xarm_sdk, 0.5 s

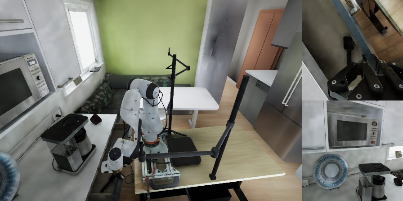R 264 251 -10, 11 -24 -97, -76 61 -24, 19. Camera 79 891 976, -8 -86 -50, -100 9 0
arm.set_servo_cartesian([264.1, 251.1, -9.9, -166.2, -6.3, -130.4])
arm.set_gripper_position(185)

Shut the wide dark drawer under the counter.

arm.set_servo_cartesian([219.4, 280.3, -46.7, -153.9, -5.0, -133.7])
arm.set_gripper_position(139)
